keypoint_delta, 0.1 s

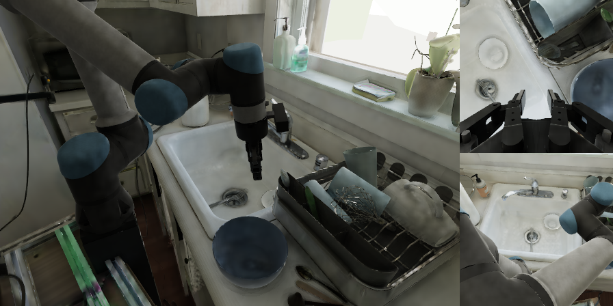R 68 390 528, 15 99 4, -4 5 -100, 34. Camera 555, 0 54 84, 100 1 0

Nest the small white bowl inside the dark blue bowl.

R490482578499499505522496497
